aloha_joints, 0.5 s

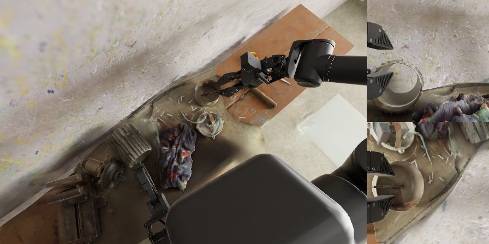R joints -67 -88 101 -109 -53 6 27, 408 -293 80, 33 57 -75, 87 -50 0, 35. L joints 13 42 -78 -127 -63 81 37, 273 135 116, 100 2 1, 1 0 -100, 39. Camera 145 28 839, 26 -14 -95, -48 -88 0
[0.224, 0.731, -1.367, -2.223, -1.094, 1.414, 0.641, 0.37, -1.172, -1.529, 1.768, -1.908, -0.920, 0.113, 0.476, 0.33]

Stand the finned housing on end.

[0.306, 0.713, -1.279, -2.204, -1.173, 1.351, 0.584, 0.37, -1.198, -1.565, 1.744, -1.955, -0.930, 0.154, 0.495, 0.34]
